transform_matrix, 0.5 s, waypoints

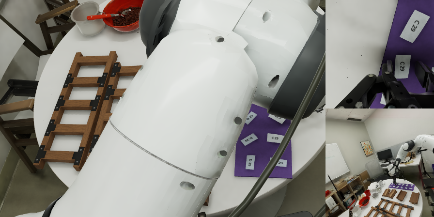R 566 -382 18, 0 2 -100, 9 100 2, 40. Camera -84 -175 853, 61 10 -79, -15 -96 -23
matrix: -0.996 0.085 -0.005 0.566 0.085 0.996 0.015 -0.382 0.006 0.015 -1.000 0.018; gripper: 0.040

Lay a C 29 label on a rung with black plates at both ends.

matrix: -0.996 0.085 0.003 0.566 0.085 0.996 0.009 -0.385 -0.002 0.009 -1.000 0.016; gripper: 0.037
